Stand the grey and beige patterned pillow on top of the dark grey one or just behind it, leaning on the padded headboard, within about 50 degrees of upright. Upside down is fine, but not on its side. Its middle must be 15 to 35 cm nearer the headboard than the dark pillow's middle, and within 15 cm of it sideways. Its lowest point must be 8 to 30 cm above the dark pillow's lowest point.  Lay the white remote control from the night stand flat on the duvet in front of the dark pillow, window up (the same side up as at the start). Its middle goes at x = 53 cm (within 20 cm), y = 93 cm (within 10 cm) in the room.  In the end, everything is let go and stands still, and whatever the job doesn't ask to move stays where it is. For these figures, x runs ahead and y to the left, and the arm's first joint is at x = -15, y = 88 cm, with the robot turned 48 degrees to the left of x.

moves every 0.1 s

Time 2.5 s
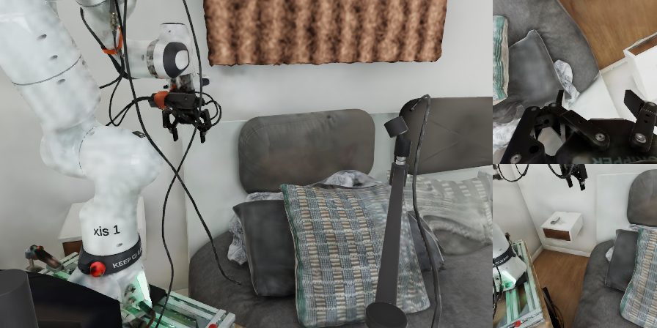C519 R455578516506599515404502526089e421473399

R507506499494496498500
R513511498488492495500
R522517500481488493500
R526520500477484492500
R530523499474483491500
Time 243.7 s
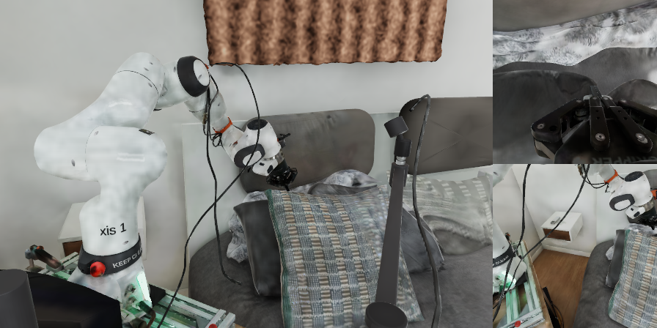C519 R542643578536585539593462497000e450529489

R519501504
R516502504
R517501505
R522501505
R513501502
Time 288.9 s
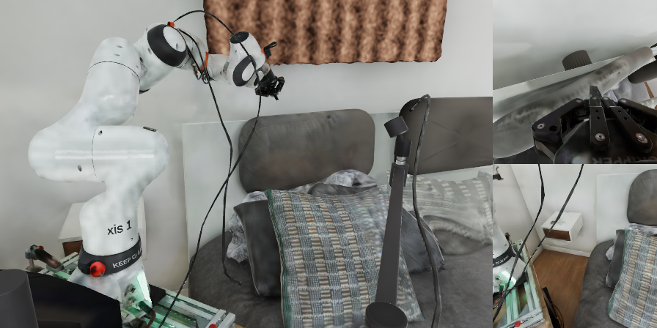C519 R530558619541567561590458486000e438514484

R500507500
R500507500
R500507500
R501507500
R500507500
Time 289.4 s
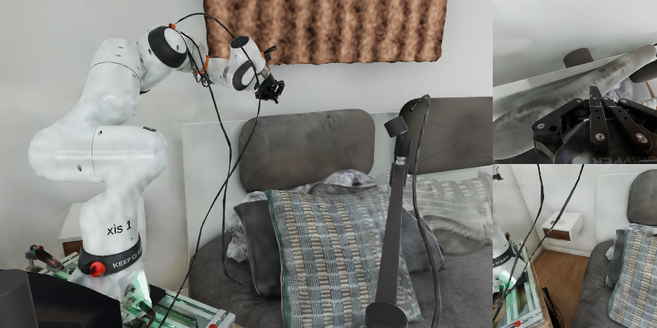C519 R530561619541567561590458486000e438514485

R500507500
R500507500
R500507501
R501507500
R501507500
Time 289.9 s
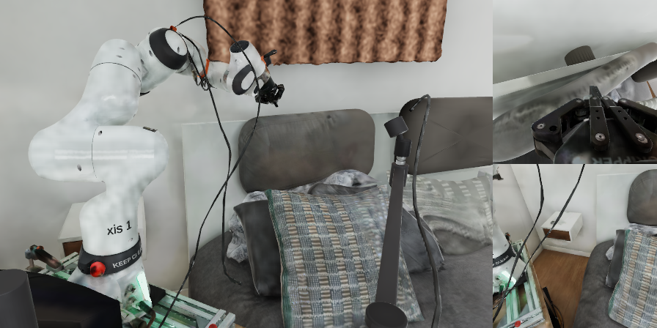C519 R530565619541567561590458486000e438515485

R500507500
R500507501
R500507500
R500507500
R500507500
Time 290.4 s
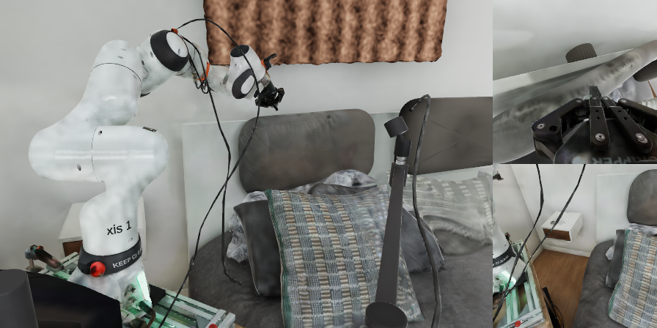C519 R530569619541567561590458486000e438516486

R500507501
R501507500
R500507500
R500507500
R500507500
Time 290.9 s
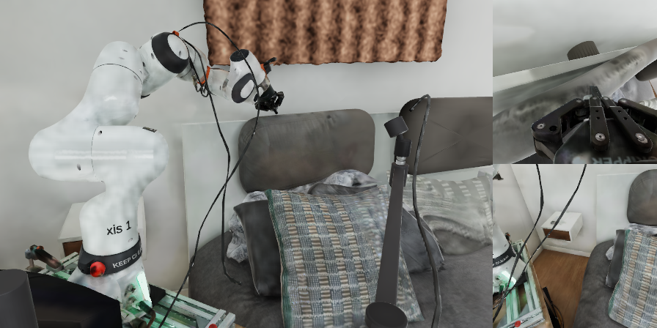C519 R530572619541567561590458486000e438517486

R501507500
R500507500
R500507501
R500509500
R500500500
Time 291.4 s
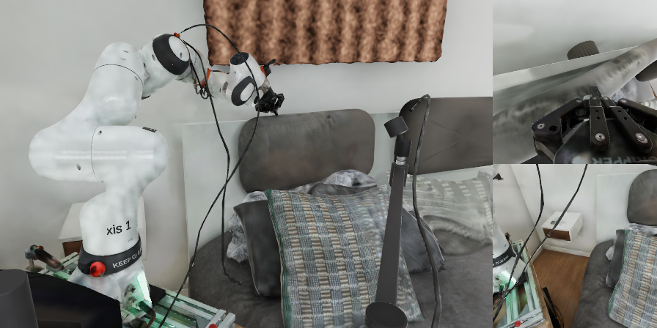C519 R530574619542566562589457486000e438518487

R500500500500500500500
hold
hold
hold
R501491496
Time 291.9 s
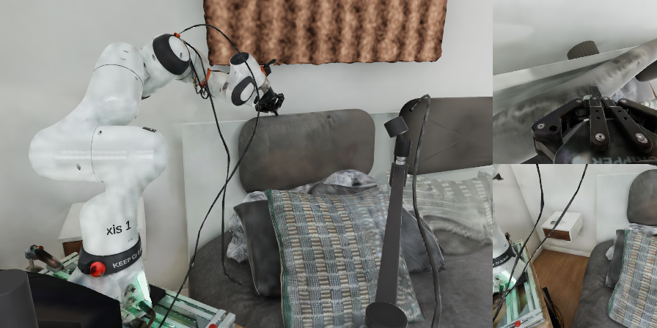C519 R531573619542566562589457486000e438518486

R501482492
R502487489
R500499490
R501506493
R500503494
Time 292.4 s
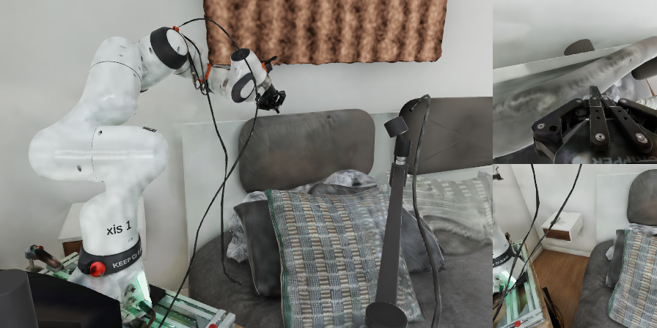C519 R532570616542566562589457486000e438514484

R501500493
R501501492499500501500
R500501496
hold
hold
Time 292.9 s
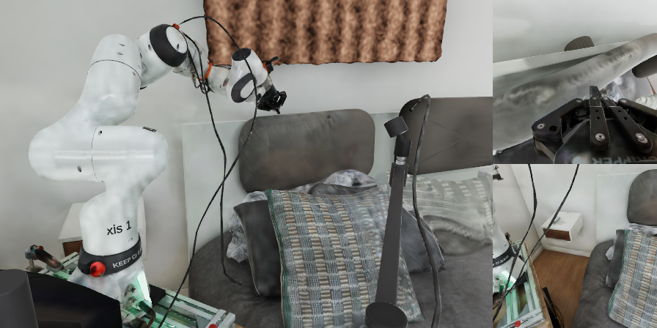C519 R532571613541567561590458486000e438512483

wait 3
R500503499
R500506500
R500507500
R501507501
R501508501
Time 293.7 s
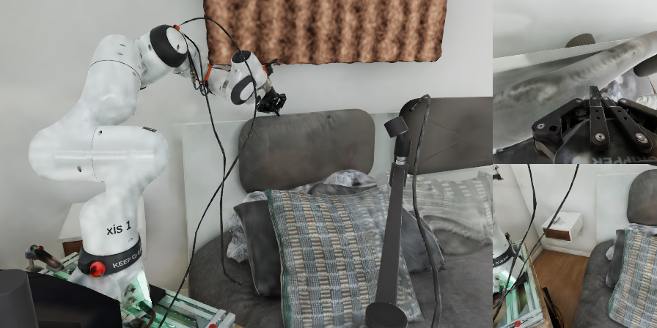C519 R532573613541568561590458486000e437512484

R501508501
R500507502
R501507501
R501507501
R500500500
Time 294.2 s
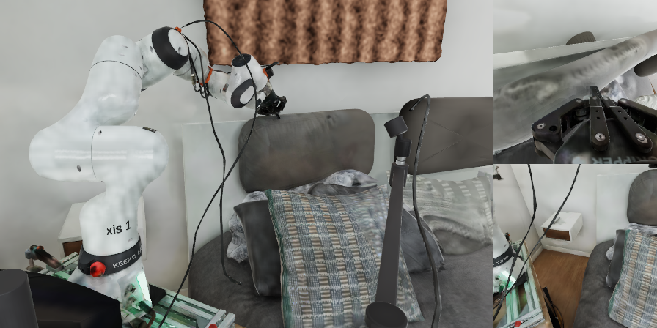C519 R532576613542567561589457486000e438513484

R500500500
hold
hold
hold
R501491499
R501482498
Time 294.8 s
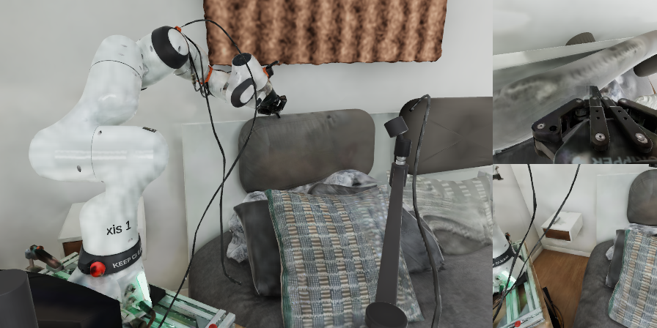C519 R532573613542567561589457486000e438513484

R501487495
R501499493
R502507493
R501504495
R501501495
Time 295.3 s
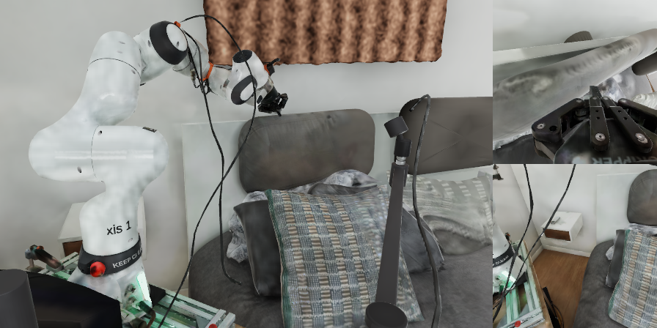C519 R533573610542568561589457486000e438510482

R501501497
hold
hold
hold
hold
R500503500
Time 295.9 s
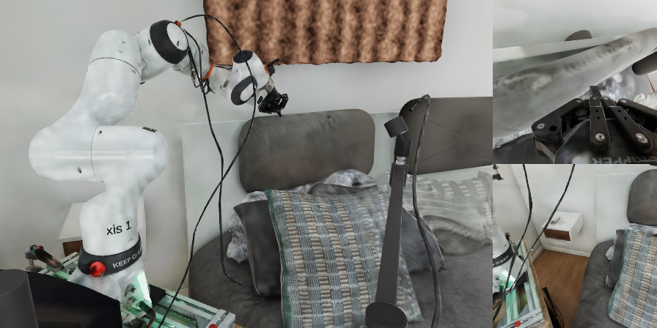C519 R533573609541567561590458486000e438509482

R500506500
R501508500
R501507501
R500507501
R500507501
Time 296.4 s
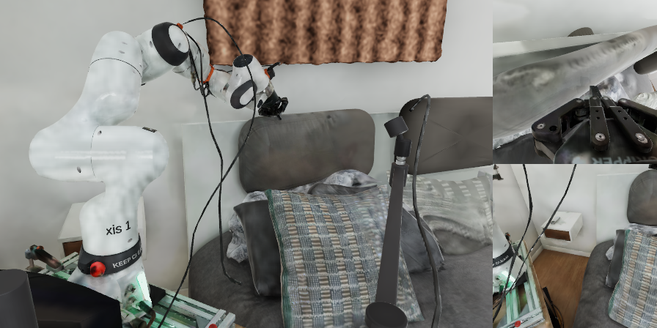C519 R533576609541568561590458486000e438510482

R501507501
R501507501
R500507501
R500507501
R501507501
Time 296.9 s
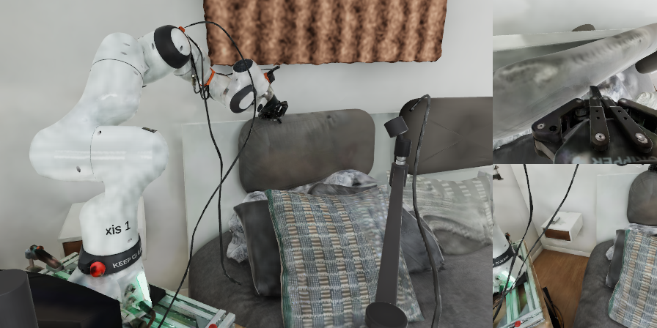C519 R533580609541567561589458486000e439512483

R501507501
R500507501
R500500500
R500500500
hold
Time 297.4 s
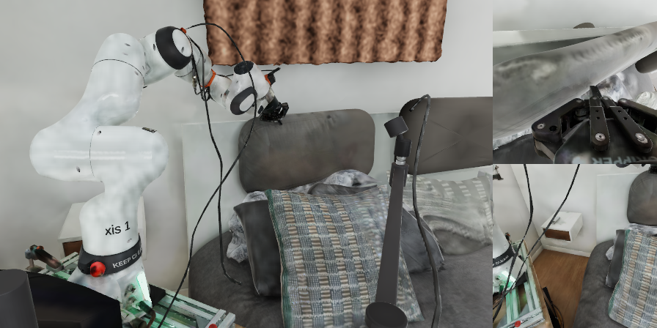C519 R534581609542567561589457486000e440512483

hold
hold
R500491500
R500482499
R499487496
R499500493
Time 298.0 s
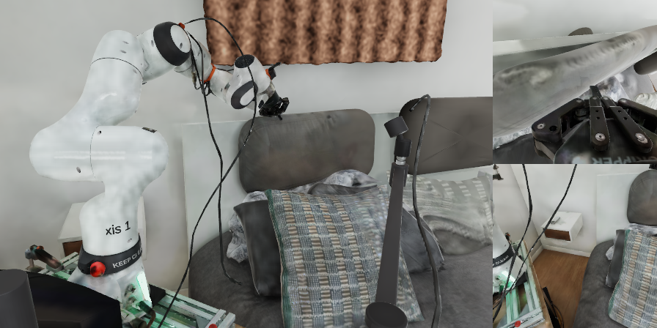C519 R534577608541567562590458486000e439510482

R501508492
R500504494
R499500496
R500499497
hold
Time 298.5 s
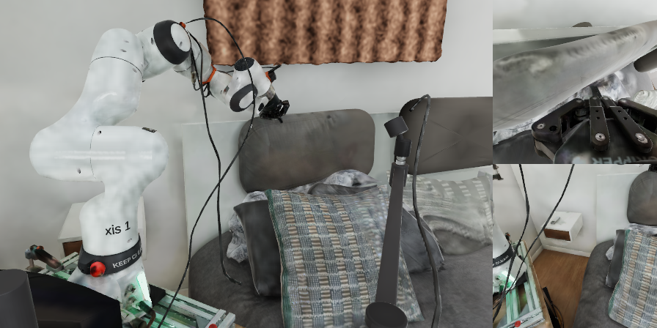C519 R534578606541567561590458486000e440509481

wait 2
R500503500
R500506500
R500508500
R500508500
R500507501
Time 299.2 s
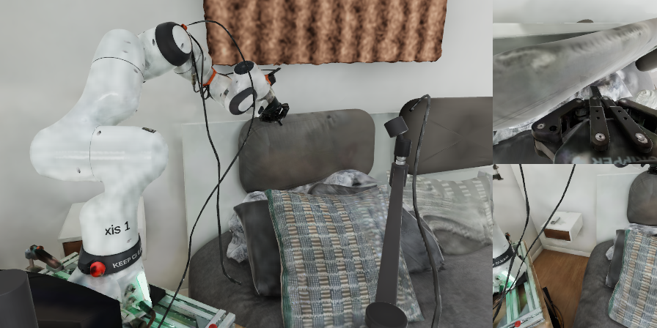C519 R534582605541568561590458486000e440510481

R501507501
R501507501
R501507501
R501507501
R501507501
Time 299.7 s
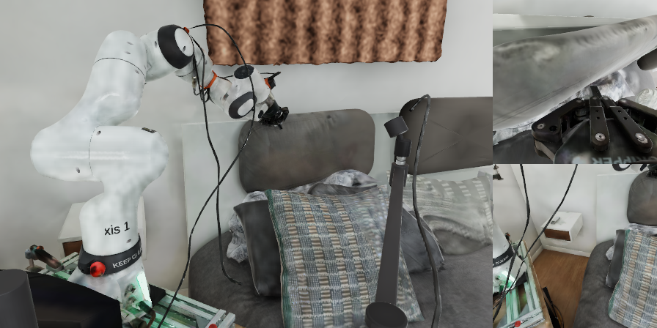C519 R534585605541568561590458486000e441511482

R501507501
R501507501
R501507501
R501507501
R501507502
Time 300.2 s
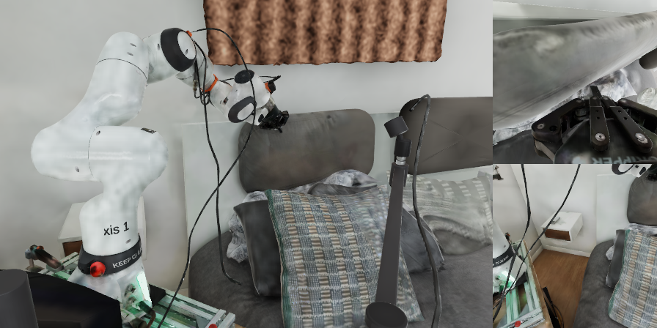C519 R534589605541568561590458486000e442512483

R501507502
R501504501
R501504501
R500505501
R501508501
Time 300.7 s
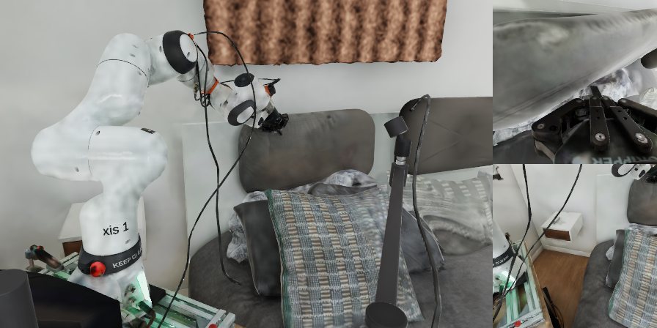C519 R534592605541568561590458486000e443513483

R501508501
R501504502
hold
hold
hold
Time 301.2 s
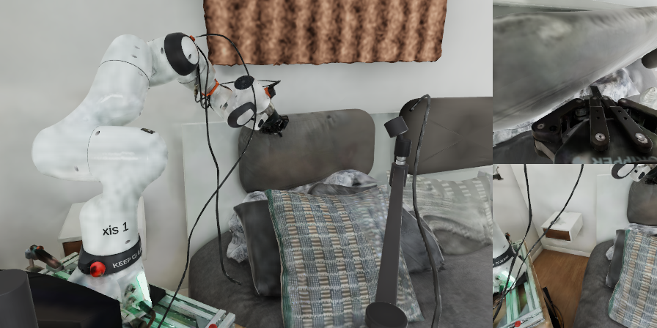C519 R534593605541567561590458486000e443514484

hold
hold
hold
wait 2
R496489487500501500514
R493478475500501500513
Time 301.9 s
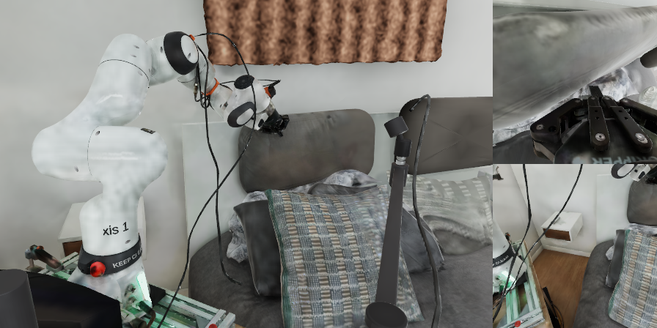C519 R535592605542567561589458486004e443514483

R489470466500500500523
R489472467500499500514
R490476468499500500526
R489476469499500500517
R488473469500500500523
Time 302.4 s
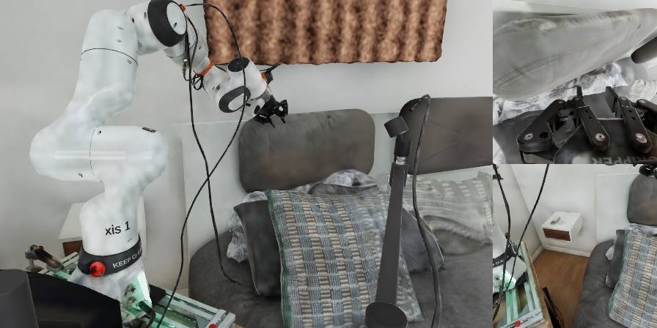C519 R530576587542567561589458485041e439495469

R490474468500500500513
R494486479499500500512
R495498493
R499504501
hold
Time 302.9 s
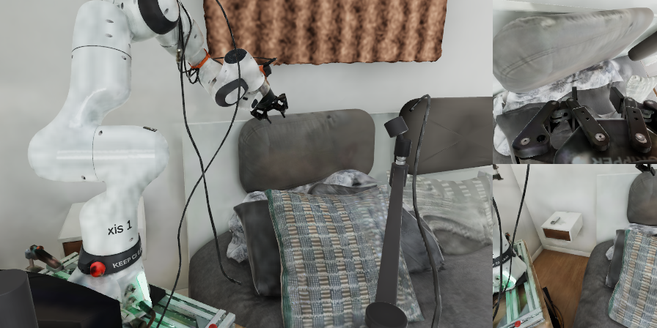C519 R528571581542567561589458486053e437488462

hold
hold
hold
R498500499500499500500e501499498
R495501499498497499500e502497496
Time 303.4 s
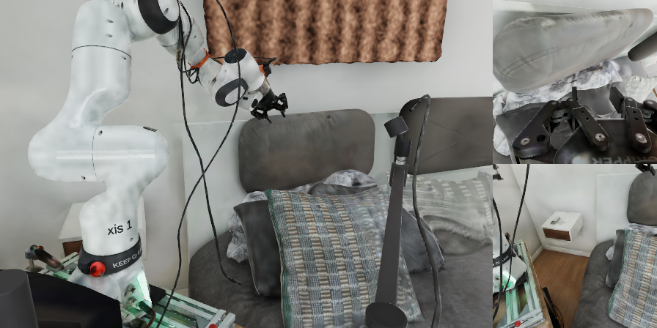C519 R528571581542567561589457486053e437488462

R491503498496493499500e502496493
R486505497494490498500e503494491
R482505496493486498500e503492487
R476505495492483497500e503490484
R473505493491481496500e503489482
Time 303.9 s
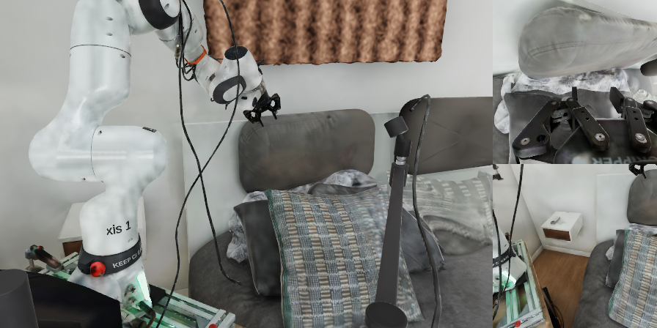C519 R519573578530573561587452515053e438484456

R469504491491478495500e503488479
R464504489490475494500e502488476
R461501487490473493500e502487474
R458500485491471492500e500487472
R457500482491469491500e499488471
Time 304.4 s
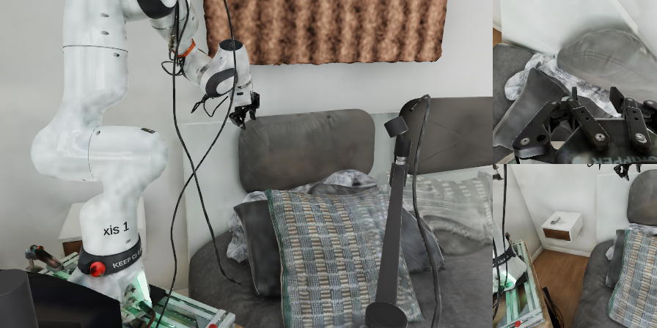C519 R498575572511581557559448562053e439478443

R457498479492467490500e497489470
R456497476492466489500e495490468
R456497472492465488500e493491467
R458498470492465487500e492492467
R461498467493466487500e490493467
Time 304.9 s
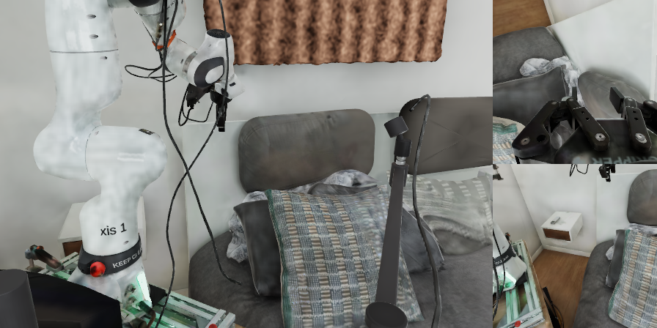C519 R475573557496588547495453588053e436473426

R464500465493466487500e488495468
R467502463493466486500e487496469
R471502463493467487500e486498470
R476503462493469487500e485499472
R481504463493471487500e485500474
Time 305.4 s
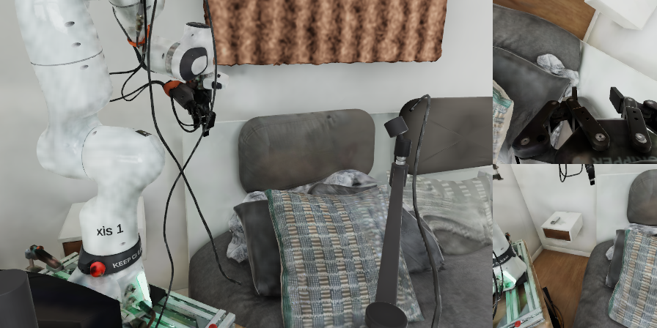C519 R460574538495595531433473570053e430472411

R485505464493473488500e485501476
R488506466493475489500e485502479
R493505469493478490500e486503482
R494505473493481491500e487503485
R496505477494485493500e489503487
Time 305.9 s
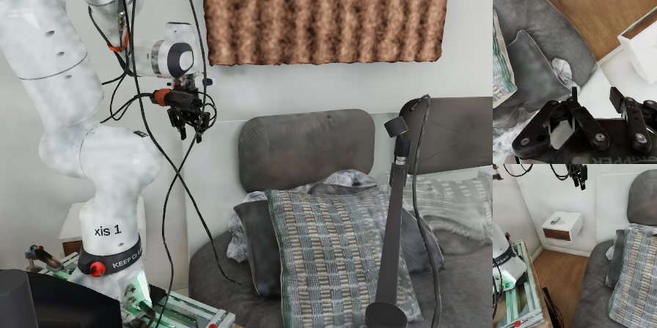C519 R455577521503598518407496537053e424473400

R498504482496488495500e490503490
R500503486497491496500e493502492
R500501492498495497500e496501496
R500500498e499500499
hold
